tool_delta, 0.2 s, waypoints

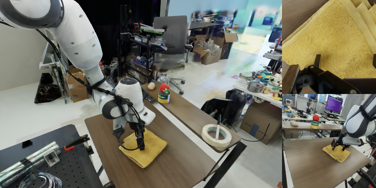R -2 621 563, 13 99 1, -16 1 99, 89. Camera 649, 0 52 85, 100 0 0

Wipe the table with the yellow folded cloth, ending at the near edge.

R497502516499500499500
